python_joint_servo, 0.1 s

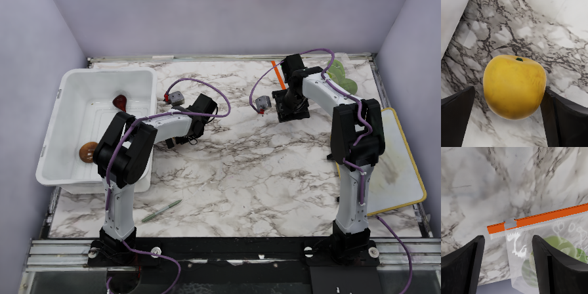R joints 15 121 95 -48 1 -88, 463 -223 68, 26 6 -96, 94 20 27, 56. L joints -32 116 72 -30 -40 -54, 387 176 28, 53 44 -72, 52 -85 -14, 74. Camera -195 16 970, 50 2 -87, 0 -100 -2
right.servo_j([0.256, 2.115, 1.664, -0.834, 0.024, -1.529])
right.gripper.move(0.056)
left.servo_j([-0.550, 2.017, 1.258, -0.517, -0.705, -0.934])
left.gripper.move(0.074)

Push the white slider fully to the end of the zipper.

right.servo_j([0.247, 2.101, 1.562, -0.731, 0.024, -1.534])
